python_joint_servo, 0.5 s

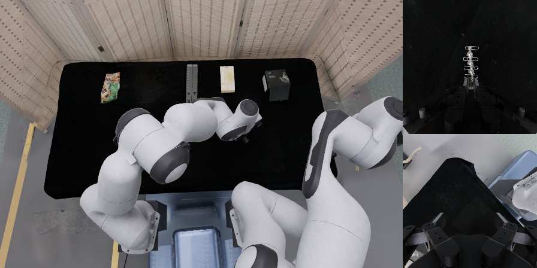R joints -28 -48 -18 -151 -13 104 53, 198 -490 342, 0 1 -100, -70 71 0, 85. L joints -40 29 -12 -119 11 147 -49, 353 -214 46, 0 1 -100, -83 -55 0, 10. Camera -31 -26 1188, 33 -1 -94, -4 -100 0
right.servo_j([-0.492, -0.841, -0.310, -2.642, -0.234, 1.817, 0.929])
right.gripper.move(0.085)
left.servo_j([-0.699, 0.510, -0.217, -2.082, 0.200, 2.568, -0.859])
left.gripper.move(0.010)

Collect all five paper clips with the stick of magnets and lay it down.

left.servo_j([-0.715, 0.561, -0.202, -2.067, 0.215, 2.605, -0.882])
left.gripper.move(0.000)
